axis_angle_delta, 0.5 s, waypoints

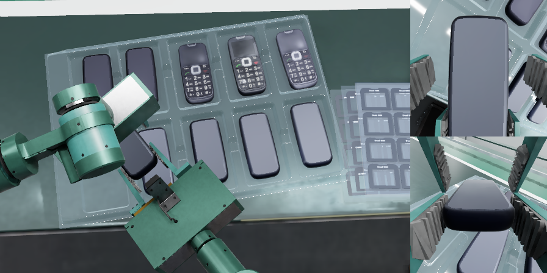R 378 96 111, 80 55 -25, 60 -77 22, 54. L 421 128 116, 25 -5 -97, 61 -77 19, 78. Camera 25 6 1051, 39 -1 -92, -3 -100 0

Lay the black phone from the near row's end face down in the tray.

right position: 0.1 -0.1 0.0; rotation: 0.64 0.69 0.35 0.1; gripper: 4.2
left position: 0.0 -0.3 -0.1; rotation: -0.14 -0.58 -0.80 1.4; gripper: 4.3
